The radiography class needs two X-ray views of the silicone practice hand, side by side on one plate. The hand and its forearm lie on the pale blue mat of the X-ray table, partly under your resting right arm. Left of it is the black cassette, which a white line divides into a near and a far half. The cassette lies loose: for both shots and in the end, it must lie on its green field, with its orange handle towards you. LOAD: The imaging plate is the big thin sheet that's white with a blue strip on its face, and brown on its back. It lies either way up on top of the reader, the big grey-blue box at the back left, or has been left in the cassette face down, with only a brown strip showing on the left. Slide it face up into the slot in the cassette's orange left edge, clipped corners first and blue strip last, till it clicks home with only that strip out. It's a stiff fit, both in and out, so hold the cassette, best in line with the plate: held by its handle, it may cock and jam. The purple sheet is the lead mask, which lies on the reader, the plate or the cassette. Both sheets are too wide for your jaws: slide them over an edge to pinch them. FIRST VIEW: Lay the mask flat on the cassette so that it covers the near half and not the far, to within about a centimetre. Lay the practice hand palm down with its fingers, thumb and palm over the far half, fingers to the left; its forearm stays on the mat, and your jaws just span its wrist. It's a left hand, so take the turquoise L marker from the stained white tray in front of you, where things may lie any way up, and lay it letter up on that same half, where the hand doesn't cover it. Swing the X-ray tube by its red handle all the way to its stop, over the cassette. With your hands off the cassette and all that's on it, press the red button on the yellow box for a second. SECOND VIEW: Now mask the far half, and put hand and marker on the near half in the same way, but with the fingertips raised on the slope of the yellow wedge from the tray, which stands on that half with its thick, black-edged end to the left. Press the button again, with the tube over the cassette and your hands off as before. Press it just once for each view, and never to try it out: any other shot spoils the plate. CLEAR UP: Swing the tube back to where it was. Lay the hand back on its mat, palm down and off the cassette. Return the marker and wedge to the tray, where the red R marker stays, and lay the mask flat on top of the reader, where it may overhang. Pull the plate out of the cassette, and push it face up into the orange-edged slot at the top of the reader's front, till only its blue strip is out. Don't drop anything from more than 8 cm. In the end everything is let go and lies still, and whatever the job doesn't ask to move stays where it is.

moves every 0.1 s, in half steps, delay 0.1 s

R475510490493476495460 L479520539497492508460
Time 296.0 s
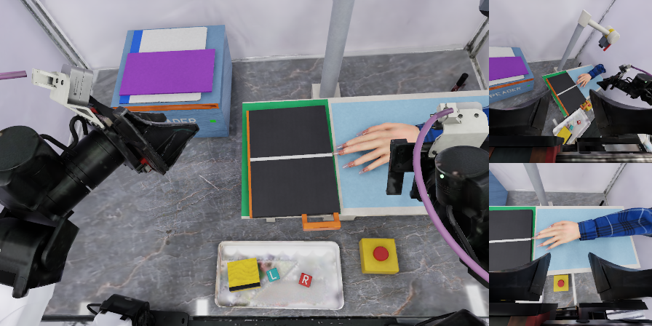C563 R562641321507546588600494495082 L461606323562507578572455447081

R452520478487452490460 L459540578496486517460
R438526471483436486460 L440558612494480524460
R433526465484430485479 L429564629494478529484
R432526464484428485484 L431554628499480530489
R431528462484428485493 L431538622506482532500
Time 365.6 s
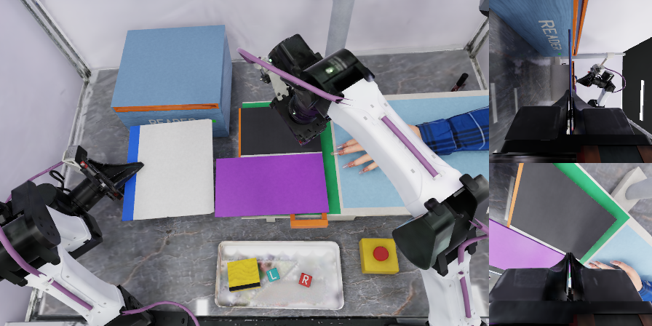C563 R512662345480594529583500555000 L422675339565500576501400499004

hold
hold
hold
hold
hold
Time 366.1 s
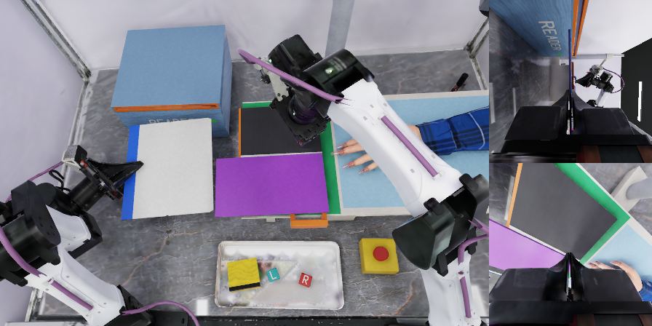C563 R512662346480594529583500555000 L422674339565500576500400500004

R498506504 L513498500
R497512505 L525498502
R498516504 L535498501
R498518504 L541496499
R498516501 L540496495
R498508504 L537496494
R498504504 L534492494
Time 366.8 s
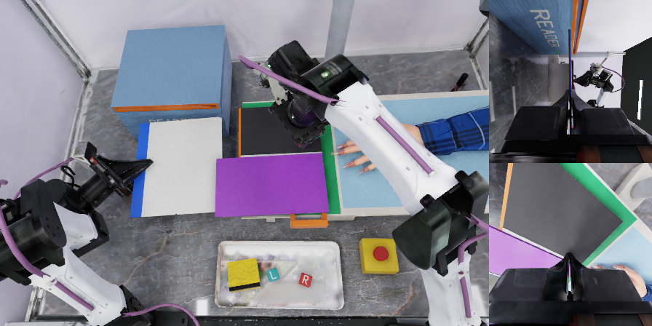C563 R512667346481594528583500555000 L429674340567500574500400500004

R498502501 L530490495
R498504501 L526492493
R500504500 L523494493
R498518494496500501500 L520502493
R495530488490498498500 L520504493
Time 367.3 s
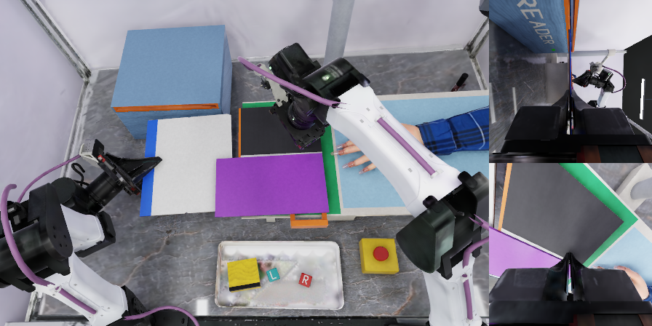C563 R512667346480594529583500555000 L434671340567499574500400499004

R493544485485498497500 L515506493
R492554481480498496500 L509506492
R492560478478498495500 L503504492
R492562478478498495500 L503504492
R490568477476496494500 L503504492
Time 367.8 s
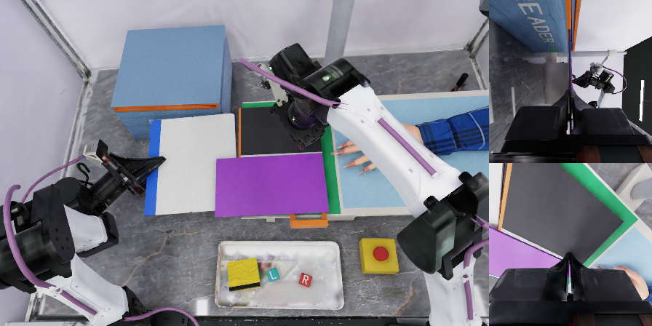C563 R512667346480594529583500555000 L435672340566500575500400500004

R489574475474496494500 L503504492
R488580474472496492500 L502502496
R488586471471496494500
R487590469469496492500
R487594469469496492500
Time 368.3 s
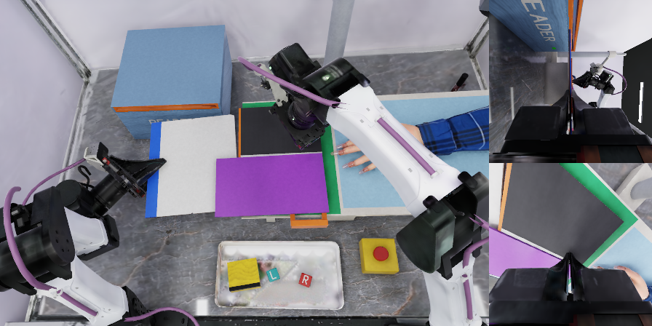C563 R512667346480594529583500555000 L435672339565500576499400501004

R487594469469496492500
R487594469469496492500
R487594469469496492500
R487594469469496492500
R487594469469496492500
R487594469469496492500
R487594469469496492500
R487594469469496492500
R487594469469496492500 L506500500
R487594469469496492500 L511498501
R487594469469496492500 L515498503
R487594469469496492500 L520498502
R487594469469496492500 L520500504
R487594469469496492500 L518504503
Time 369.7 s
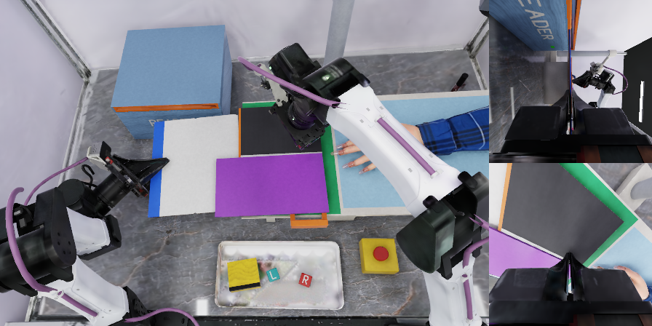C563 R512667346480594529583500555000 L438671339566500575500400500004

R487594469469496492500 L518506503500500500497
R487594469469496492500 L518506500
R487594469469496492500 L513506500
R487594469469496492500 L507504499
R487594469469496492500 L501504502
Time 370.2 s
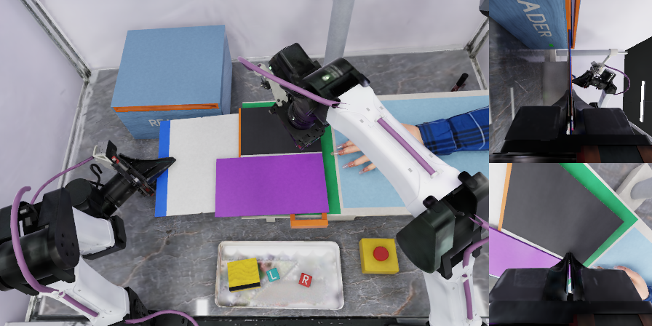C563 R512667346480594529583500555000 L441671339566499575500400500004

R487594469469496492500 L501504502
R487594469469496492500 L501504502
R487594469469496492500 L503504500
R487594469469496492500 L502504499
R487594469469496492500 L500504500
R487594469469496492500 L500504500
R487594469469496492500 L500504500
R487594469469496492500 L500504500
R487594469469496492500 L500504500
R487594469469496492500
R487594469469496492500
R487594469469496492500
R487594469469496492500
R487594469469496492500
R487594469469496492500
R487594469469496492500
R487594469469496492500
R487594469469496492500
R487594469469496492500 L512504505500502500497
R487594469469496492500 L525504510500504500497
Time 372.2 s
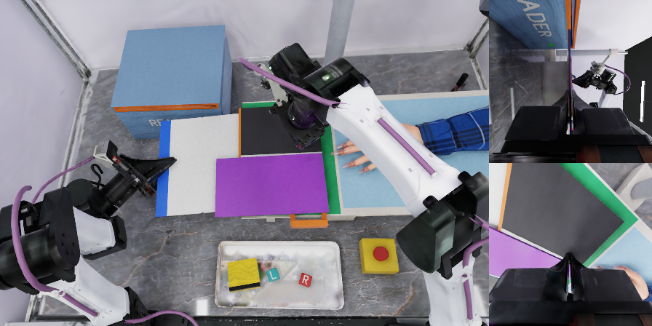C563 R512667346480594529583500555000 L442672339566499575499400499004

R487594469469496492500 L537502516500506500497
R487594469469496492500 L541500517500506500497
R487594469469496492500 L544498518
R487594469469496492500 L543500516
R487594469469496492500 L536500514
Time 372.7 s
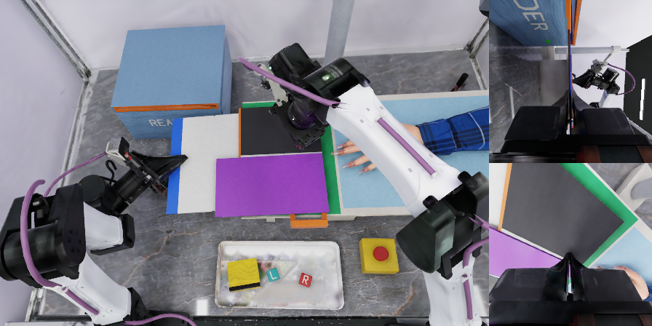C563 R512667346480594529583500555000 L449672341568499573499400499004

R487594469469496492500 L530500511
R487594469469496492500 L523500509
R487594469469496492500 L521500506
R487594469469496492500 L518502506498500501497
R487594469469496492500 L518502503
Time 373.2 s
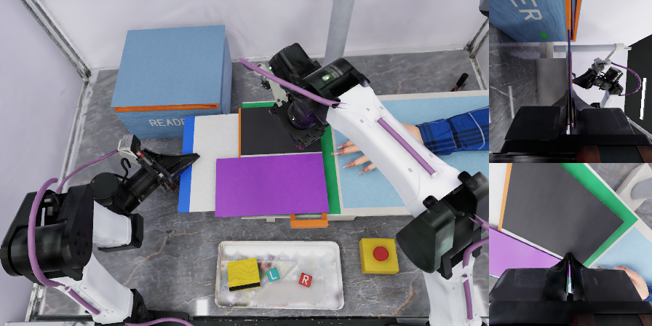C563 R512667346480594529583500555000 L455672341569498572499400499004

R487594469469496492500 L517502501498502501497
R487594469469496492500 L517502501
R487594469469496492500 L511502501
R487594469469496492500 L508502501
R487594469469496492500 L507502499
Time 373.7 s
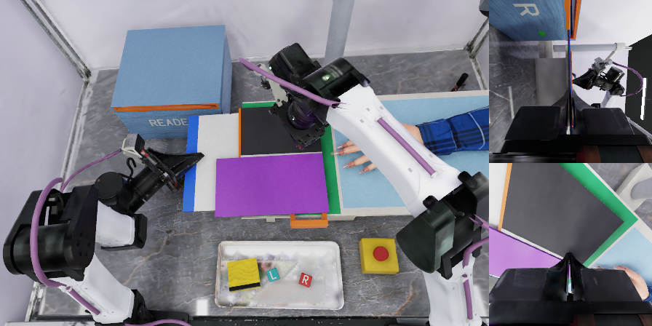C563 R512667346480594529583500555000 L456671342569498573499400499004

R487594469469496492500 L507502499
R487594469469496492500 L507502499
R487594469469496492500 L507502499
R487594469469496492500 L507502499
R487594469469496492500 L507502499
R487594469469496492500 L506504498497502500523
R487594469469496492500 L503506497497502500523
R487594469469496492500 L494508511494506500520
R487594469469496492500 L478508527489508496500
R487594469469496492500 L472502538489508494500
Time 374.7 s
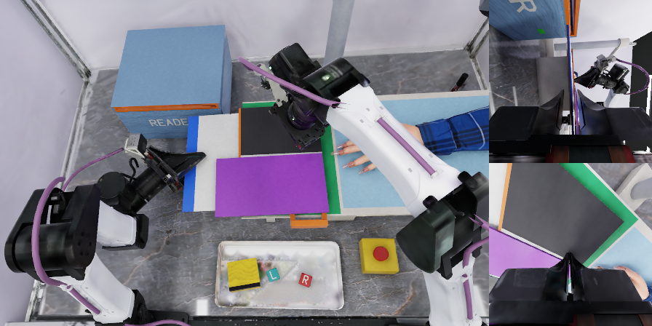C563 R512667346480594529583500555000 L458673341571500570503400497025

R487594469469496492500 L466492543491506492500
R487594469469496492500 L467490536491504492500
R487594469469496492500 L472492529491504492500
R487594469468496490500 L475492526491502492500
R487594469469496492500 L475492526491500492500
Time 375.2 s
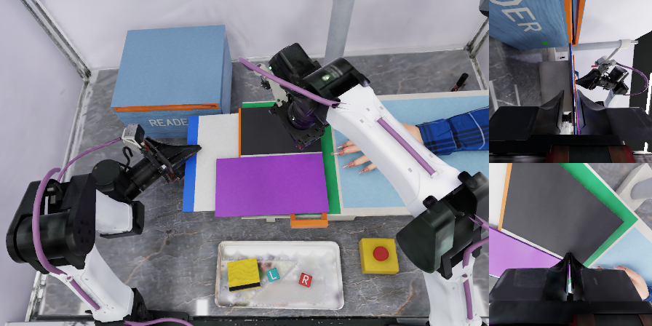C563 R512667346480594529583500555000 L454673347573499568503400495025

R487594469469496492500 L474492525489500491500
R487594469469496492500 L472490526491500492500
R487594469469496492500 L472490526491500492500
R487594469469496492500 L477492520488500492500
R487594469469496492500 L482492516489498491500
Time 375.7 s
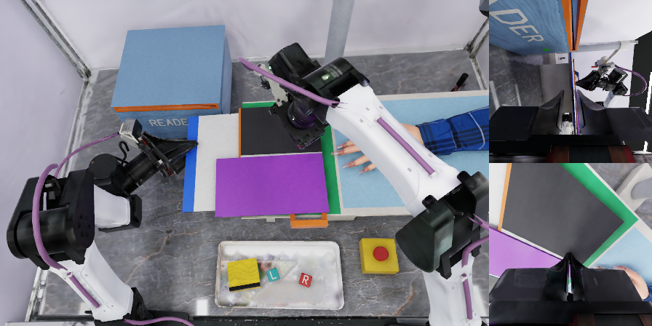C563 R512667346481594529583500555000 L453673350574499567504400495025

R487594469469496492500 L484494512488498492500
R487594469469496492500 L484492512489498491500
R487594469469496492500 L484492512489498491500
R487594469469496492500 L484490512491498492500
R487594469469496492500 L484490512491498492500
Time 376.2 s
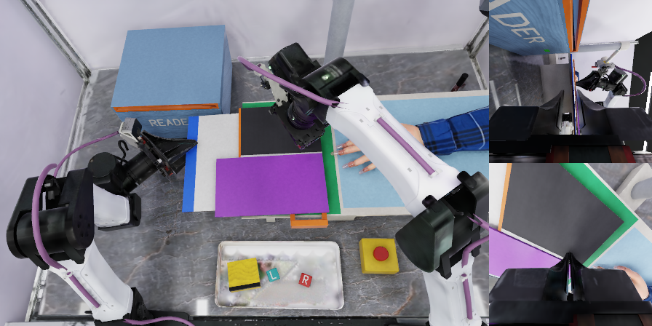C563 R512667346481594529583500555000 L452673350574499568504400495025

R487594469469496492500 L491492508491498492500
R487594469469496492500 L497494503492500494500
R487594469469496492500 L500496500496500495500
R487594469469496492500 L502496499
R487594469469496492500 L500494500
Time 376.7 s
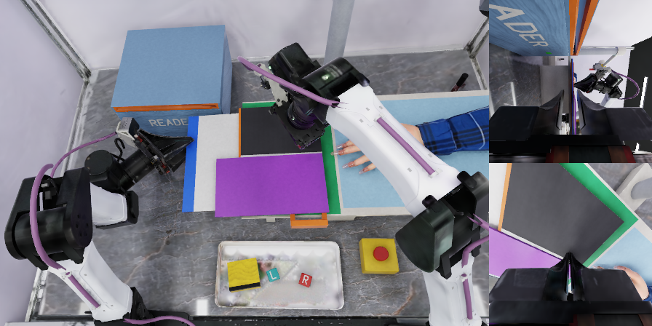C563 R512667346481594529583500555000 L451673351573500568500400501025

R487594469469496492500 L500496500
R487594469469496492500 L500496500
R487594469469496492500
R487594469469496492500
R487594469469496492500
R487594469469496492500
R487594469469496492500
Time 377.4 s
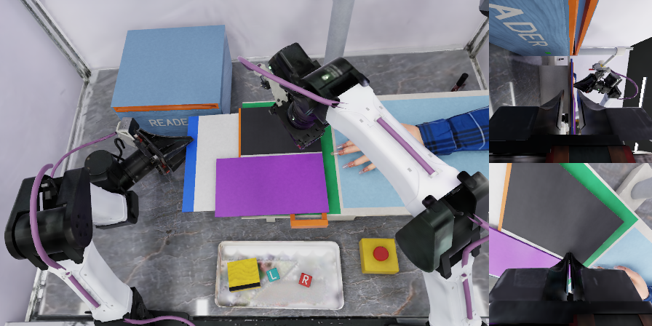C563 R512667346481594529583500555000 L451672351573500568500400500025

R485594468468496493500 L500498500501500502474
R484596466468496493500 L500500500500500500474
R485596468468496493500 L500500500500500500484
R487596469469496492500
R487594469469496492500
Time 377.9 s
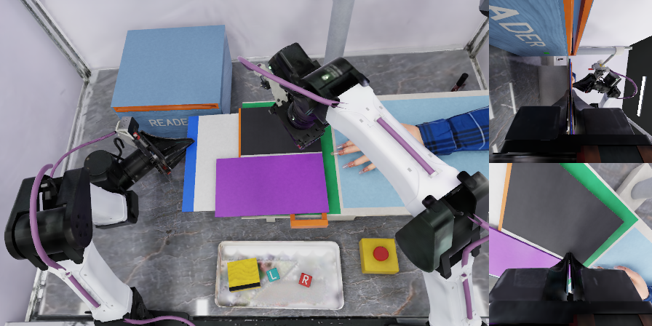C563 R512667346480594529583500555000 L451672351573499568499400499004

R487594469469496492500
R487596469469496492500 L520504499
R487596469469496492500 L538504499498502501497
R487596469469496492500 L559502495500504500497
R487594469469496492500 L570502493500506500497
R487594469469496492500 L580502486501508502497
R487596469469496492500 L576504485500508503497
R487596469469496492500 L575504480500510503497
R487596469469496492500 L578504478500512503497
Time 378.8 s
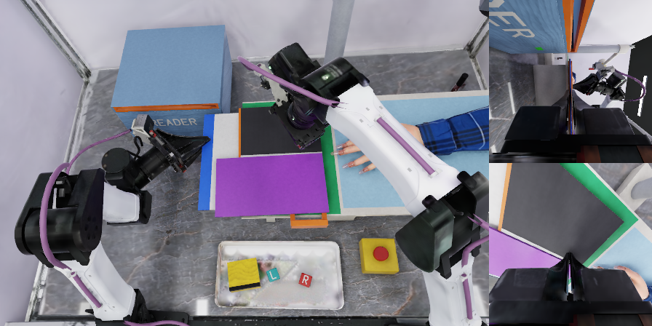C563 R512667346480594529583500555000 L462671352574499567499400499004

R487594469469496492500 L583504474500514503497
R487596469469496492500 L586504471500516503497
R487594469469496492500 L588504467500518503497
R487596469469496492500 L586504465500520503497
R487594469469496492500 L572504464500522503497
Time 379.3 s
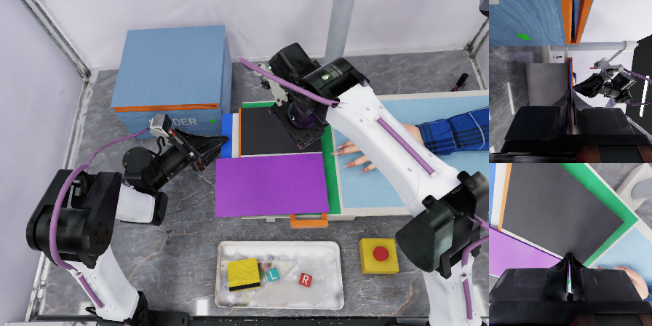C563 R512667346480594529583500555000 L472671351574499567499400499004

R487596469469496492500 L557504465498522501497
R487596469469496492500 L542504464500522500497
R487594469469496492500 L542504464500522500497
R487594469469496492500 L542504464501522502497
R485594471469496492500 L542504464501522502497
R484594469469496492500 L542504466500520500497
R487596469469496492500 L533504474500516500497
R485596471469496492500 L526504481500510500497
R485594471469496492500 L523504483500508500497
R485594471469496492500 L518506487500506500497
R484596469469496492500 L512506490500504500497
R485594471469496492500 L508506493498502501497
R485594471469496492500 L503506497498498501497
R485594471469496492500 L498506501498496501497
R485596471469496492500 L497506503
R487596469469496492500 L500506500
R487596469469496492500 L503506497
R487594469469496492500 L503506497
R485594471469496492500 L503506497
R485596468469496492500 L503506497
R485594471469496492500 L503506497
R487596469469496492500 L502506499
R485594471469496492500 L500506500
R484594469469496492500 L500506500
R485594471469496492500 L500506500
R485594471471496494500 L500506500
R487594469471496494500 L500506500
R484596469469496492500 L499506498
R485596471469496492500 L499506498
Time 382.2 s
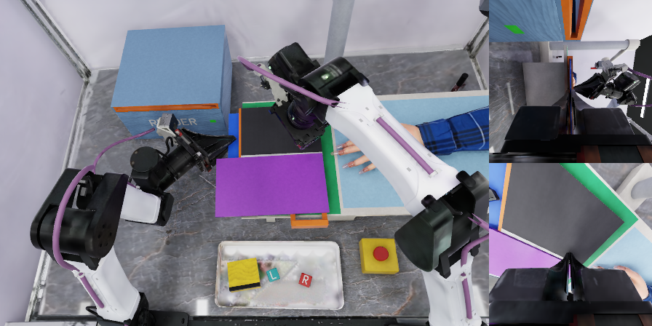C563 R512667346481594528583500555000 L474671351574499568499400499004

R485594471471496494500 L500506500
R487594469471496494500 L500506500
R487594469471496494500 L500504500
R490572485480496496500 L500504500
R493546504490498498500 L500504500
R496530511496500498500 L500504500
R503516519502500499500 L500504500
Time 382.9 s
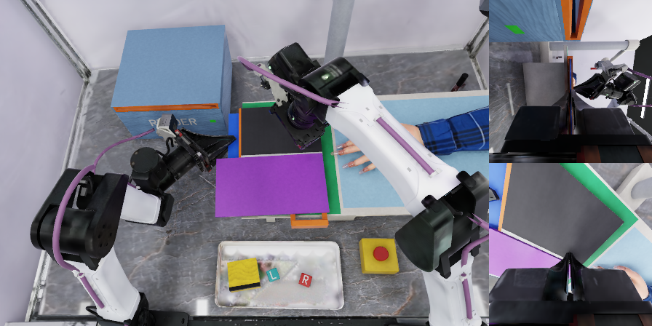C563 R512667346481594529583500555000 L474671351573499568499400499003

R502504517 L500504500
R497492515 L500504500
R494474518505500503500 L500504500
R496460517509500508500 L500504500
R502460506508500506500 L500504500
R505452503513500510500 L500510500
R507444502519500513500 L501514502496500501497
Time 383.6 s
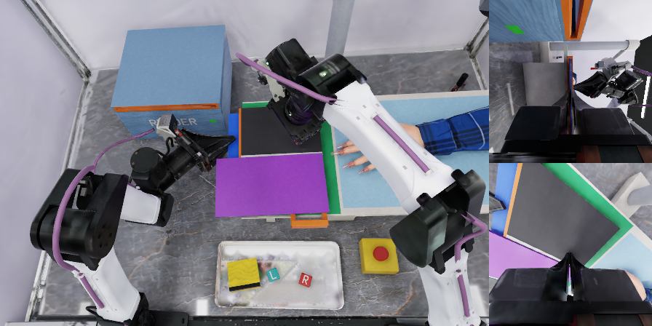C563 R511666348479593531583500555000 L474671351573499568499400499004

R506436500524500516500 L503518500494500502497
R505430503526500518500 L503520500493500501497
R501430510526500518500 L503520500491500502497
R499444514520500514500 L504522502491500502497
R499462511513500510500 L504522502491502502497
